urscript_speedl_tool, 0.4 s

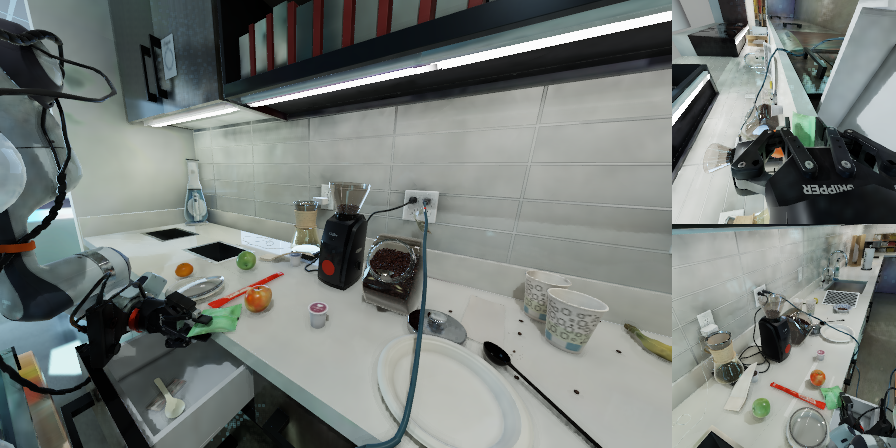R -290 352 429, 98 14 -12, -14 99 2, 44. Camera 355, 1 21 98, 100 -4 0

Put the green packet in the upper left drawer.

speedl(in_tool([0.002, -0.032, -0.012, 0.00, 0.01, 0.00]), a=5)
rq_move(189)
